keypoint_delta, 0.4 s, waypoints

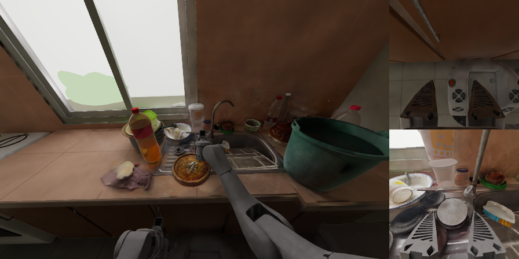R 40 545 641, 4 57 82, 100 2 -7, 111. L -196 859 153, 0 98 17, 100 0 -2, 119. Base. Camera 556, -2 55 84, 100 3 0

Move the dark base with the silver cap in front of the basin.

R501507501495500500504500499 L500500500500500500500500500 B500500500
